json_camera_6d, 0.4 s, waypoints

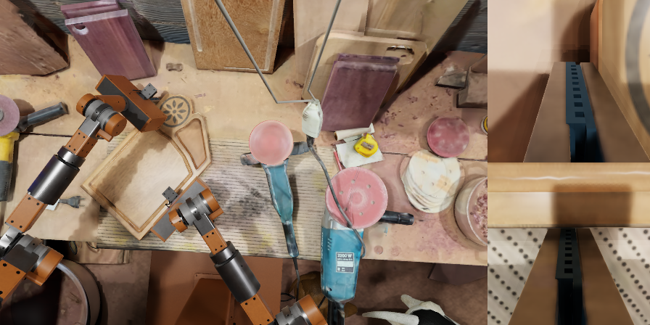R -163 104 1020, -13 -3 99, 67 -74 6, 0. L -246 -166 1046, 25 -17 95, 73 68 -7, 0. Camera 1043, 0 -10 -99
{"right": {"position": [-0.163, 0.104, 1.020], "rotation": [-0.731, -0.673, -0.113, 0.671, -0.739, 0.063], "gripper": 0.000}, "left": {"position": [-0.246, -0.166, 1.046], "rotation": [0.638, -0.711, -0.293, 0.729, 0.681, -0.066], "gripper": 0.000}}

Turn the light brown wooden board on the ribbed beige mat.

{"right": {"position": [-0.188, 0.144, 1.018], "rotation": [-0.723, -0.680, -0.124, 0.677, -0.733, 0.072], "gripper": 0.000}, "left": {"position": [-0.183, -0.138, 1.042], "rotation": [0.816, -0.483, -0.316, 0.483, 0.872, -0.085], "gripper": 0.000}}
